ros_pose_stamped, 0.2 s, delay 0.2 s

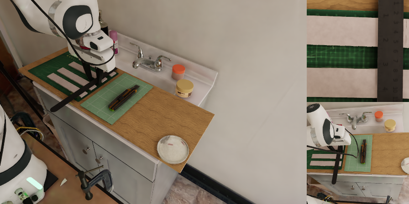R 391 81 32, 1 0 -100, -1 -100 0, 40. Camera -36 -420 533, 63 34 -70, 53 -85 7
pose: {position: {x: 0.3912, y: 0.0807, z: 0.0323}, orientation: {x: -1.000, y: 0.004, z: -0.003, w: 0.002}}
gripper: {position: 0.0405}

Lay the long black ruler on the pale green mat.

pose: {position: {x: 0.3887, y: 0.0799, z: 0.0338}, orientation: {x: -1.000, y: 0.004, z: -0.001, w: 0.001}}
gripper: {position: 0.0149}
